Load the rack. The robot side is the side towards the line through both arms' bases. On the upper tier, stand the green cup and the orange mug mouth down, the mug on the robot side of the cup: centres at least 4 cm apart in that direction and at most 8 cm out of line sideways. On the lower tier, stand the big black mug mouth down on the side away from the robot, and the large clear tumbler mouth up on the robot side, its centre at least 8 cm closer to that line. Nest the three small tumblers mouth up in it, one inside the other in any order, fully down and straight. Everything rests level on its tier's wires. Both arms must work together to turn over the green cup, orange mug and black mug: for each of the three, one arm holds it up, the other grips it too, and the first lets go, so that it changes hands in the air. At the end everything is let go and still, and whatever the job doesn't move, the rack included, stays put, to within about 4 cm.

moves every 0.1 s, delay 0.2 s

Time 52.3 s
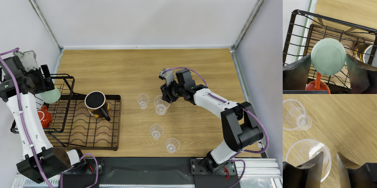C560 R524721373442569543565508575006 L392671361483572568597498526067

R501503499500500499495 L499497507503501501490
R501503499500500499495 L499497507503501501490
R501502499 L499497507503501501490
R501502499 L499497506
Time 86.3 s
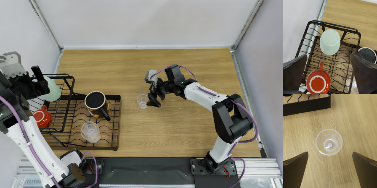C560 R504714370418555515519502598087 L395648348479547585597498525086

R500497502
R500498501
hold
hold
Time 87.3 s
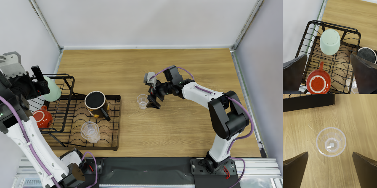C560 R502723369418557507512506599087 L395648348479547585597498525086

R473496506506496503500
R470492506506497503500
R479496505504499502500
R489500505
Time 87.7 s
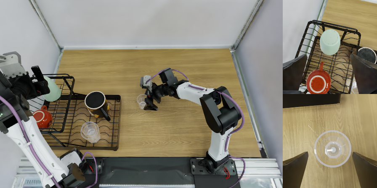C560 R496724369417555503506503600087 L395648348479547585597498525086

R498503505
R501503506501503500500
R501503506501503500500
R501503506
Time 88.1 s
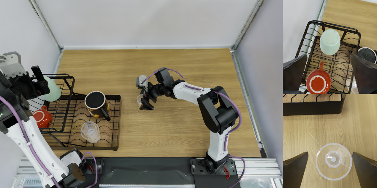C560 R493724369416554502504502600087 L395648348479547585597498525086

R502503505500503499460
R502504504500502499460
R502503502500502499460
R502503501500501499460
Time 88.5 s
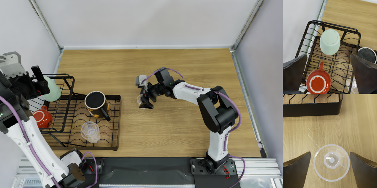C560 R493724370416554504506502600063 L395648348479547585597498525086

R502503500500500499460
R502503500500500499460
R502487499
R501471498
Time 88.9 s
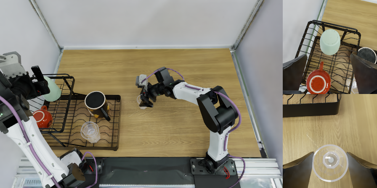C560 R493724370416554505506502600063 L395648348479547585597498525086

R491451489500502499490
R479432480501503500490
R463423466502506502490
R451420454502507503490
R447428450501510503490
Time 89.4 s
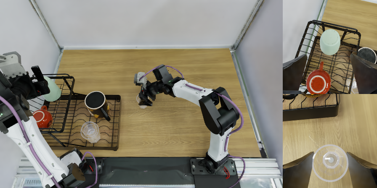C560 R489714368418557507509502600063 L395648348479547585597498525086

R449436452499513501490
R452441457499515501490
R453441459499516501490
R449448460500516502490
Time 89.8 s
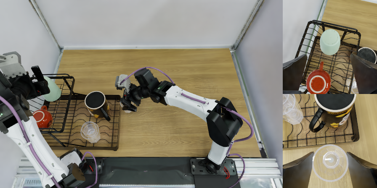C560 R470698351418556511514501599063 L395648348479547585597498525086

R444459460499516501490
R439480462498516500490
R437498464497515497490
R446504470498514497490
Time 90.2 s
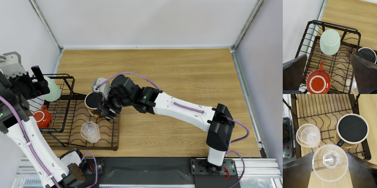C560 R450683336417553519522500598063 L395648348479547585597498525086

R453500476499513498490
R475493489500511500490
R491486499501509502490
R503485504501506502490
